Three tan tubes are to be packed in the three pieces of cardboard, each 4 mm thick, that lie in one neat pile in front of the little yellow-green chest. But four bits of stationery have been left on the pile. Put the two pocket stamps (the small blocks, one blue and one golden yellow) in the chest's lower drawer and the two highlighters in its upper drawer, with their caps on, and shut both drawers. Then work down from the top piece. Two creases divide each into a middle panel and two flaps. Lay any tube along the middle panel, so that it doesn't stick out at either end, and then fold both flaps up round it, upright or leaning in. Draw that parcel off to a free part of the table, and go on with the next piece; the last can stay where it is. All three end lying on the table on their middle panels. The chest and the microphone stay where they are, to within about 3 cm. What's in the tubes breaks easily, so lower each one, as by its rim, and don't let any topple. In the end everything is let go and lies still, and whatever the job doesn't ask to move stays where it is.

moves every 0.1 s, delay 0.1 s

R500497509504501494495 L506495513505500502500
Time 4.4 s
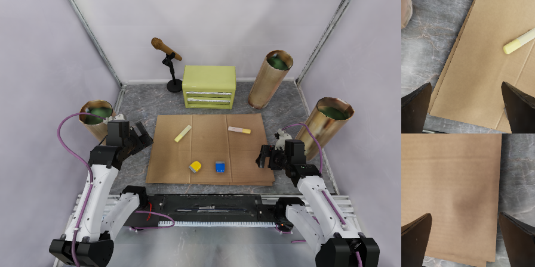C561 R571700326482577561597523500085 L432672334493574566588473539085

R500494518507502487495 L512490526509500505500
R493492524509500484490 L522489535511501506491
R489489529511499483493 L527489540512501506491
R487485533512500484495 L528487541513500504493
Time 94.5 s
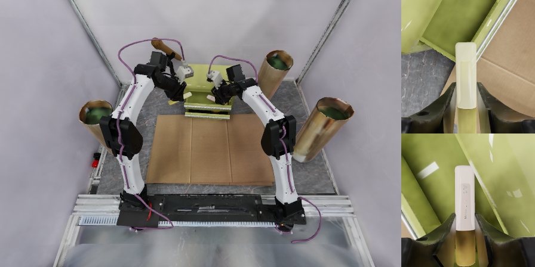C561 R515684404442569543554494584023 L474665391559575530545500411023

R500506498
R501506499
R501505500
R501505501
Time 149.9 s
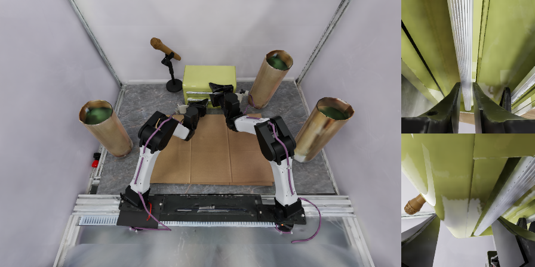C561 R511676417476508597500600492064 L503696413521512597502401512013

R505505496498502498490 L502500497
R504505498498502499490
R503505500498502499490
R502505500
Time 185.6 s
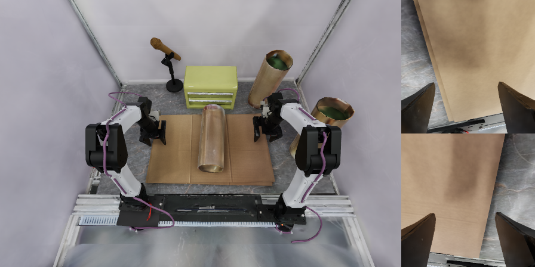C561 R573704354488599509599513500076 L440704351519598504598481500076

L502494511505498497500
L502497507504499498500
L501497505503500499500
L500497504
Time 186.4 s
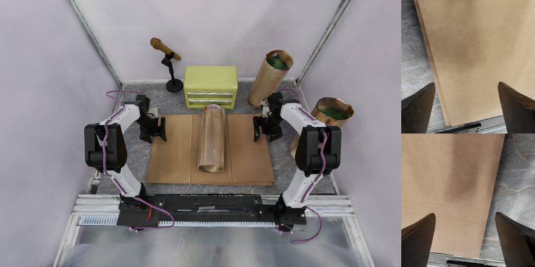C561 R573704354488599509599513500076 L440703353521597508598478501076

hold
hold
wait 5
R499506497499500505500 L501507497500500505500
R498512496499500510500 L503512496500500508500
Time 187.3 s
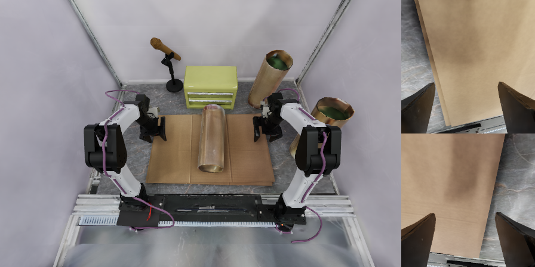C561 R573704354488599508599513500076 L440702354521597509598479501076

R499511497500500510500 L502513496500500509500
R498512501501500508500 L501516493499500508500
R496509505503498506500 L498519491498499506500
R495509507503498504500 L496520490497499505500
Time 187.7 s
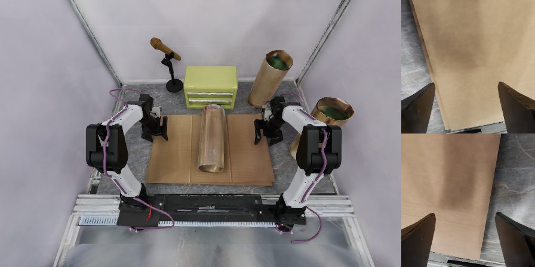C561 R573708352483598506598518497076 L441704355516598511599484500076

R496507505503498504500 L497517491497499504500
R497506505503498503500 L499516492497500504500
R497505505503498503500 L499518491496500503500
R497505505503498503500 L499520489496501503500
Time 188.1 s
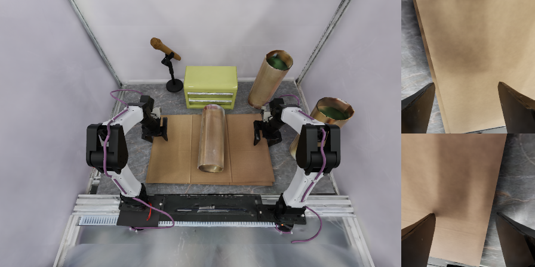C561 R573711352482598507598518498076 L441705355515598513599485500076

R497506505502498503500 L498521488495500503500
R497506504502498503500 L498521488495500503500
R497507504502498503500 L498520489495500503500
R497507504502498503500 L499519489495500502500
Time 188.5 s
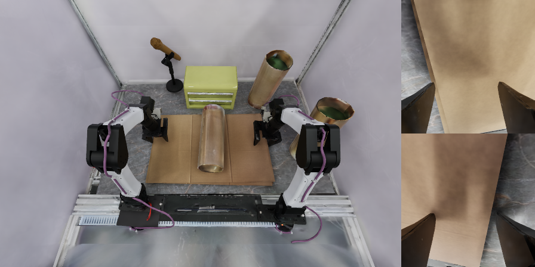C561 R573711352482598507598518498076 L441707355514598514599485501076

R497507504502498503500 L499519488494501502500
R497507504502498503500 L499518488494501502500
R497507504502498503500 L498518487494501503500
R497507504502498503500 L498518487494501503500
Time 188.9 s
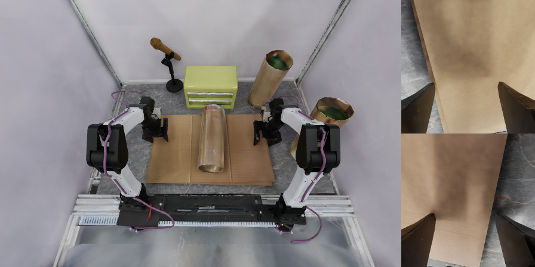C561 R573711352482598507598518498076 L441707356514598514599485500076

R497507504502498503500 L498518487494501503500
R497507504502498503500 L498515488494500502500
R497507504502498503500 L499509493496500502500
R497507504502498503500 L498507493497500501500
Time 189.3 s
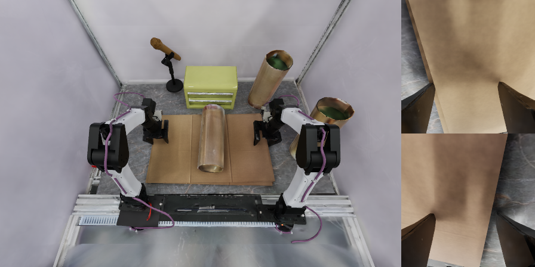C561 R573711352482598507598518498076 L441709354513598512599487500076

R497507504502498503500 L499507493497500501500
R497507504502498503500 L499506493497500500500
R497507504502498503500 L499506493497500500500
R497507504502498503500 L499505493497500500500
R497507504502498503500 L499505493497500500500
R497507504502498503500 L499505494497500500500
R497507504502498503500 L499505493497500500500
R497507504502498503500 L499505494497500500500
R497507504502498503500 L499505493497500500500
R497507504502498503500 L499505493497500500500
R497507504502498503500 L499505494497500500500
R499501504502498503500 L499501493497500500500
R501494504502498503500 L499496493497500500500
R494494504502498503500 L504496493497500500500
R487495504502498503500 L509496494
R482496504502499503500 L512497494
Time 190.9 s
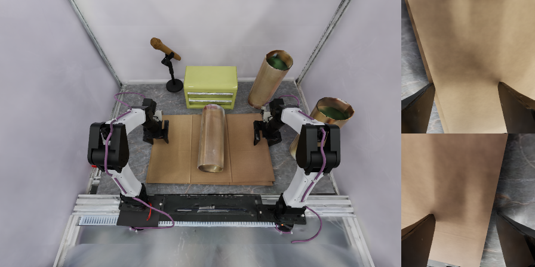C561 R573711352482598507598518498076 L441710354511599512599489499076

R479497504502499503500 L515498495497499499500
R481497505502499503500 L515498495497498497500
R486498505502499503500 L514498495497498496500
R490496505502500503500 L514496495497498494500
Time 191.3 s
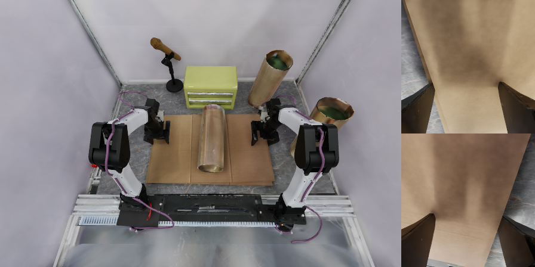C561 R570711352482598507598518499076 L441710354507599512600493499077

R491495505502500503500 L514495495497498494500
R492489504502500503500 L514489495497498494500
R493483504502500503500 L514483495497498494500
R492475504502500503500 L515474495497499493500
R491466505502500502500 L515466495497499493500
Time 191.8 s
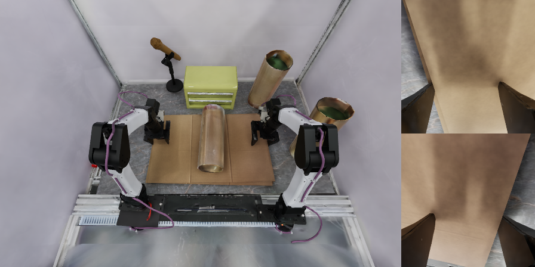C561 R570711352482598507598518499077 L442709354507599511600493500077

R489459505 L516459496498499491500
R487455505503500501500 L518454498499499490500
R484453503503499500500 L520450498500499489500
R482452503504499500500 L522447498501500488500
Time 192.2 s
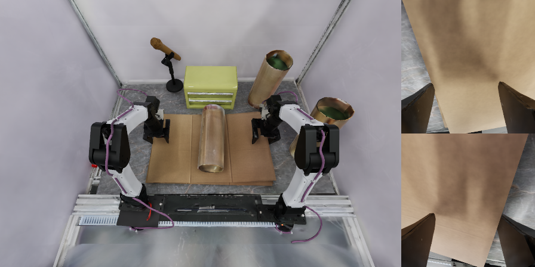C561 R570705352484599504599516498077 L442704353507600507600493501077

R487459503504499501500 L517453498502500488500
R493467504505500503500 L513461498503500489500
R497474504504500503500 L509469499503500490500
R500477504504500503500 L505472499502500490500
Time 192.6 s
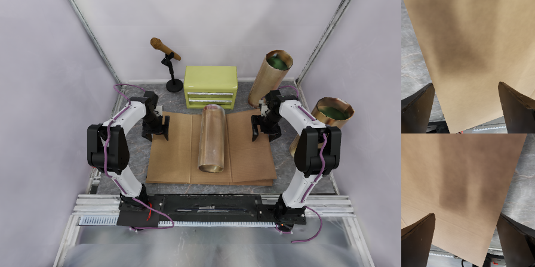C561 R569699352486599504599514498077 L443698353509599507600491501077

R502476505505500503500 L504472500502500490500
R503477505505499503500 L502472500503500491500
R506477505505500503500 L500472502504501492500
R504477507506499503500 L500473505505501494500
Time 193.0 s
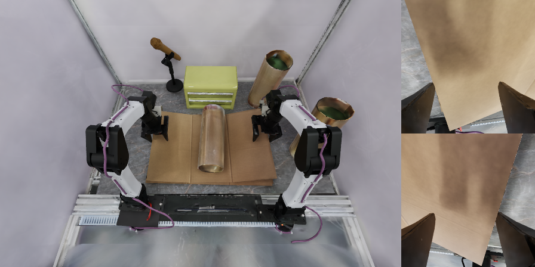C561 R570698351486599503599514498077 L443697351513599504599487502077

R502478508507499503500 L500474507506501495500
R499479508507498503500 L501474508507501495500
R498479507507498503500 L501475508507501496500
R498479507506499503500 L501476508507501496500
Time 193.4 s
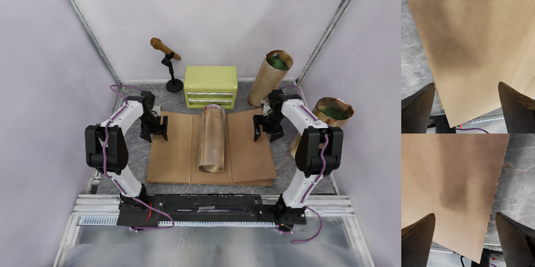C561 R571698351486599503599514497077 L443696351514599503599486502077

R498479507506499503500 L501476508507500496500
R499482507506499503500 L501478508507500496500
R500489504504499502500 L501486504504500497500
R500497501 L501495501
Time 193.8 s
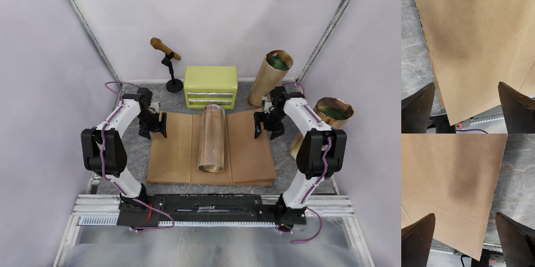C561 R571692353483598509599517499077 L443690353517598510599483501077

L501502499
R499503500 L501504499
R499503501 L500504501
R500503501 L500504501
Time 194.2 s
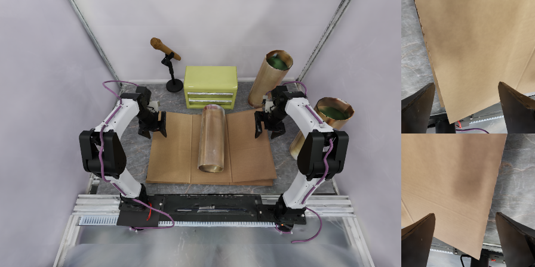C561 R571692353483598509598518500077 L443689352518598510598482500077

R500503501 L500504501
R500503500 L500504501
R500504500 L500503501
R500504500 L500502501
R500503500
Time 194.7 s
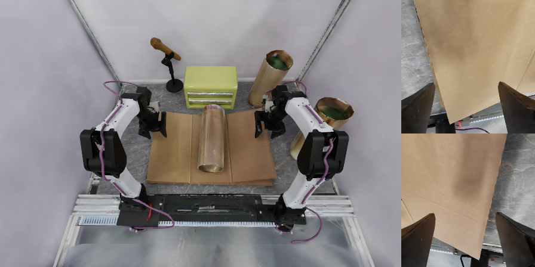C561 R570692353483598509598518500077 L443690352518598508598482500077

R500502500
hold
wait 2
R500508500 L498514500
R500517500 L497527499
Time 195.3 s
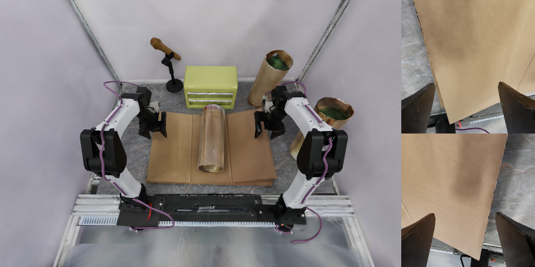C561 R570693353483598508598518500077 L443690353518598509598482500077

R501525499 L496540498
R501532497 L494548495
R499527497 L498536498
R496518499 L502521502
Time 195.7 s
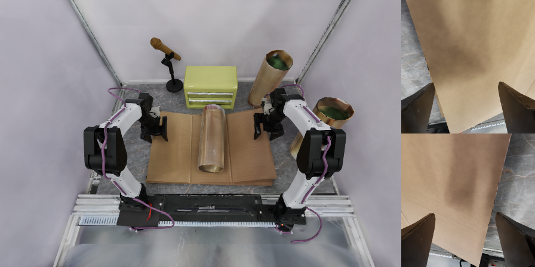C561 R570698352483598507598518499077 L442702351518598506598482502077

R491502500 L507499503503500500500
R488491498501500500500 L512486500
R480476497502501501500 L519469497502500500500
R473461497 L526453498503500499500
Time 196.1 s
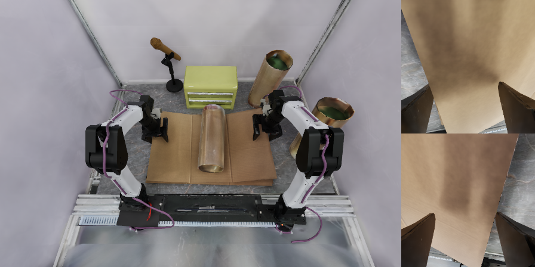C561 R569698353483598507598517500077 L444702352518598508598482501077

R467450498505502502500 L532442497505499498500
R460443498506501504500 L539438496506498495500
R454444498508502508500 L545441495506498493500
R450446497508502510500 L548445494506498491500
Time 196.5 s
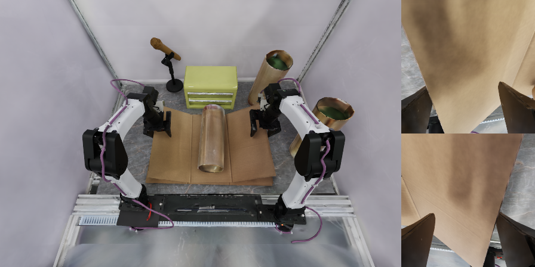C561 R562685353485598511599515500077 L452685353517598513599483500077

R447452497509503513489 L548450492505497489490
R446454495508503515489 L549452490506496487490
R448459494508504516479 L549457489506495486479
R450463495508504516486 L549461490506495485485
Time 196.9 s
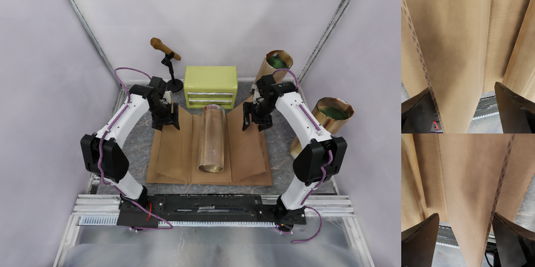C561 R548673354476595519597525501063 L465673354525595521597475499064

R458470495507504514490 L542468491505496486489
R456475499508504514485 L543475495506496486484
R453478502509504515486 L547480498507495485485
R456481503509504514490 L545482499508496486490
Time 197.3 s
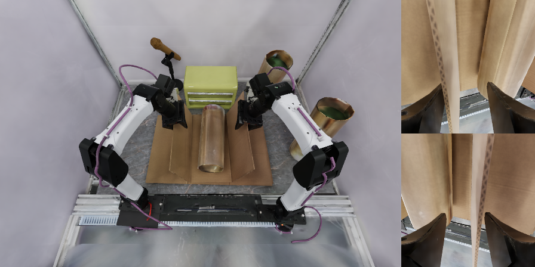C561 R537668352467592523594534499040 L477667352533591524594466501039

R453487503509503514490 L543487500507496486493
R452495502508504513491 L539493500506496487493
R462497502507503511493 L529495500505497490495
R465498503506503509500 L525496500504498492500
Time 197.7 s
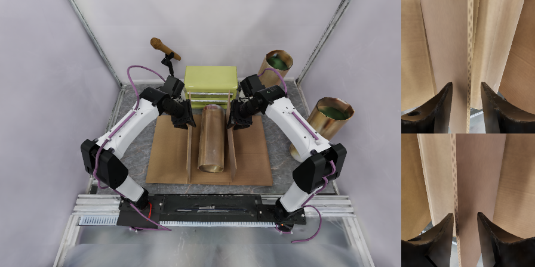C561 R525668352460587527591542499031 L488666352540587529591458501033

R469498504506503508500 L521496501504498493500
R472498504506503507500 L516496500504498494500
R475501503505502505500 L512498500503499495500
R483500503504502504500 L507498500503499497500
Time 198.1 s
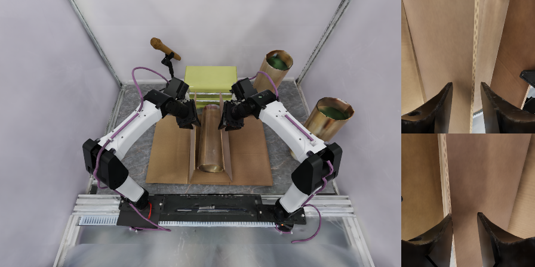C561 R519668352457585530589546499031 L492666352543585531589455502033

R487499503504502504500 L505497499502499497500
R488494503504501504500 L504498499504499501500
R488490503504501504500 L504499499506499505500
R498478502504500503500 L502500499509499510500
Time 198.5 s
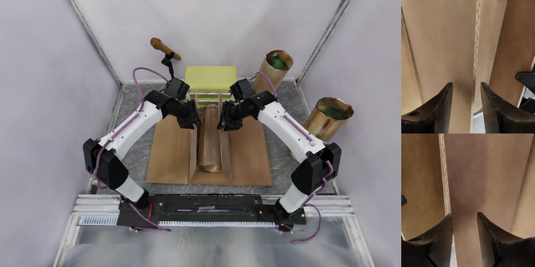C561 R518668352457585531589545497031 L492666352542585532589455501033

R507466502504500503500 L499500500511498514500
R510462502504500504500 L497499502510498514500
R523471500503499503500 L494498503510497515495
R538485497 L493498505510496516495
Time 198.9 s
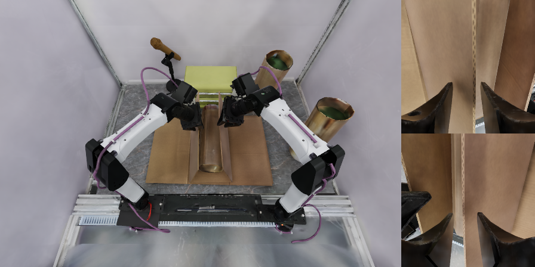C561 R519660353455583533588548499031 L494667350533586538594465497032

R547489495 L492499505511496517500
R534488493502498501500 L493501505508496514500
R532495490502497500500 L492502505508496514500
R533503489501496499500 L491501506508496515500
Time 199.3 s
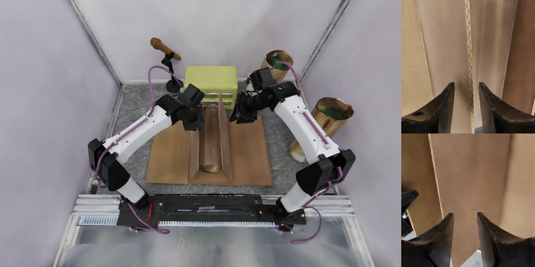C561 R532657355456583534588548496031 L494667350523587544597477496028

R541510490500496498500 L492500506509496517500
R534507493500498498500 L493499505508496513500
R527515494500497495510 L491500505508496514500
R521524493499495493510 L490500505509495515500
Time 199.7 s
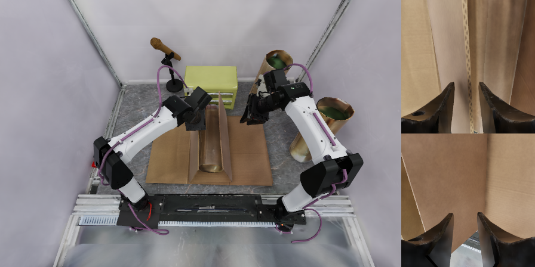C561 R544660354459585533589545495033 L493668350513586549599488495028

R524535492498495491507 L491500505510496517500
R521527495499497492500 L492499504509496514500
R521530500500498490512 L491498505509496514500
R518534504501498488512 L489497506510495515500
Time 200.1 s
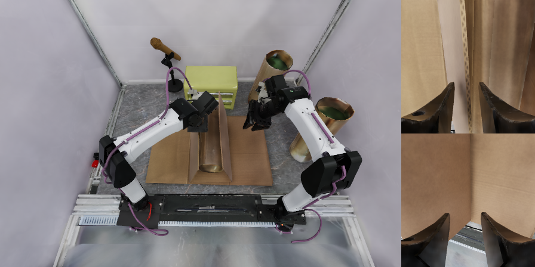C561 R548668351463589527592539497043 L493669350503584554600500495028

R519545503500498486509 L490497506511495517500
R516539504500499488500 L491498505509496515500
R516541505499499487512 L490497505508496513500
R516542507500499486512 L489495505508496512500
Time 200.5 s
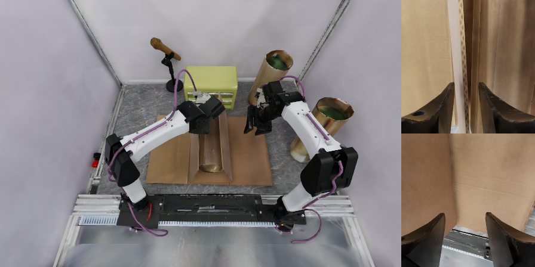C561 R552678351471593523595530497055 L493670350493581558599511496028

R519549506499499484509 L490494505509496512500
R516541504499499487500 L492494504508497510500
R515541504499498487512 L493495504506497508472
R515542504499498486512 L492494505505497506472
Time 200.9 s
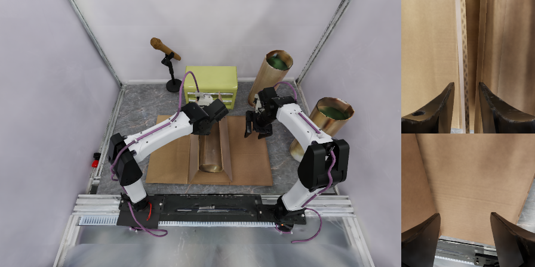C561 R556690352482596520598519497067 L492670350488578561598517497017

R516546503499498485508 L493494505505497505483
R513541501498498486500 L499495505504498502500
R511536501499498488505 L499495505504498502500
R510529503501498490505 L500495505504499501500
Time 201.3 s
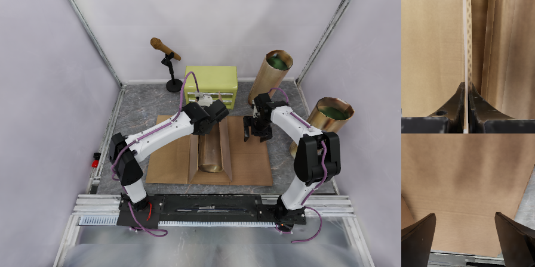C561 R560701352492598516600509497076 L491670350484577562598521499002

R509528501501498491500 L500495504504499501499
R508526499500498492500 L499496504503500500499
R506519499500499494500 L500496504
R504517499501499495500 L500496504
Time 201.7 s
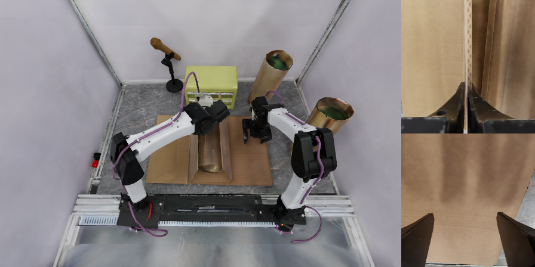C561 R561706353496599516600504498080 L491670350483577562598522500002

R504516498501499496500 L500496504
R503517497501499496500 L500496504
R503518496500499496500 L500496504
R503517496500499496500 L500496503
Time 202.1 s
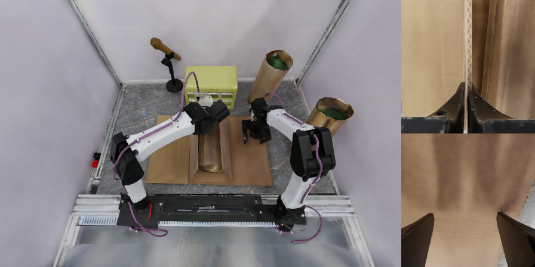C561 R561709354497599516600504498080 L491670350483576562598522500002

R503518496500499496500 L500497503
R503515496500499497500 L500497502
R503513496500499497500 L499497502
R502510496500499497500 L499498501
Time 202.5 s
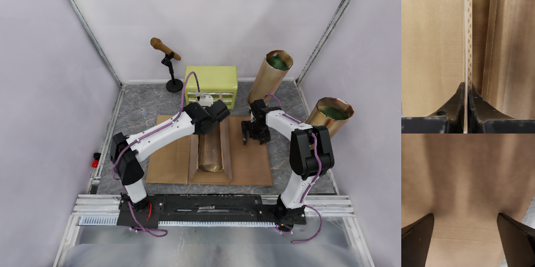C561 R562711354497599516600503498080 L491670351483576563598522499002

R502510496500499497500 L499498501
R502510496500499497500
R502510496500499497500
R502509496500499497500
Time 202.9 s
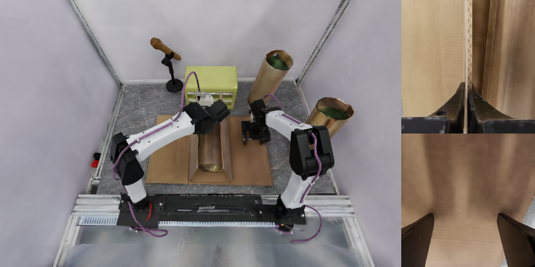C561 R562711354498599517600502499080 L491669351483575564597522499002

R502508496
R503508496
R503508496
R502508496
R502507496
R502507496
R503507496
R503508496
R503507496
R502507496
R503508496
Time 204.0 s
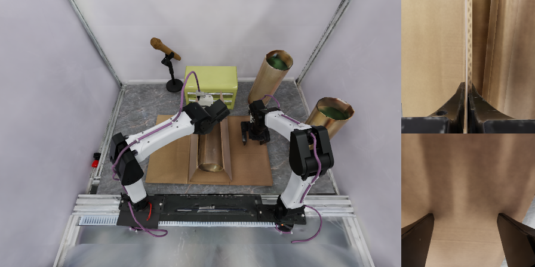C561 R562711354499599517600502499080 L491669351484575564598522499002

R503507496
R503507496 L496501499
R502507496 L491502499
R502507496 L478502499
R503507496 L466504500
R502507496 L455505501
R502507496 L448506502497501504499
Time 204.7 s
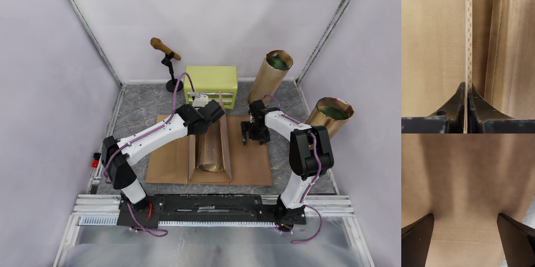C561 R562711354499599517600501499080 L485667351486574566599516503002

R502507496 L454509501496503506499
R503507496 L455512500495504508499
R503508496 L454515498493506509499
R503508496 L458517497492506509499
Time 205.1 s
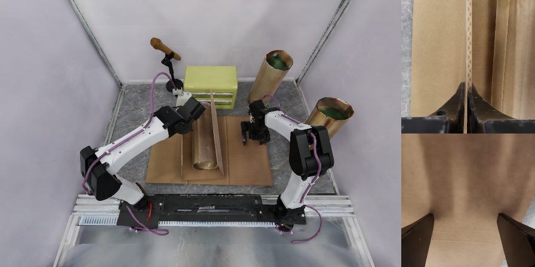C561 R562711354499599517600501499080 L472666353487571569599512506002

R502507496 L453516496492506509499
R502507496 L452516495491507509499
R503507496 L458518494491507509499
R503508496 L456518494490508510499
